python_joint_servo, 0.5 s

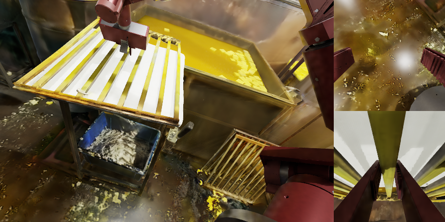R joints 60 98 -70 -64 -49 -57 86, 779 -382 794, 38 -37 -84, 68 73 -1, 17. L joints 75 89 -78 -84 9 46 -16, 468 402 218, 50 0 -87, -1 -100 0, 92. Base. Head -41 51. Camera 209 -34 1140, 43 -57 -70, -60 -76 25
right.servo_j([1.045, 1.716, -1.224, -1.117, -0.853, -0.987, 1.497])
right.gripper.move(0.017)
left.servo_j([1.310, 1.550, -1.355, -1.459, 0.158, 0.811, -0.280])
left.gripper.move(0.092)
base.move(0.000, 0.000, 0.000)
head.move(-0.710, 0.891)

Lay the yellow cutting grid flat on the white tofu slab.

right.servo_j([1.013, 1.703, -1.204, -1.143, -0.936, -0.956, 1.569])
right.gripper.move(0.000)
base.move(0.000, 0.000, -0.001)
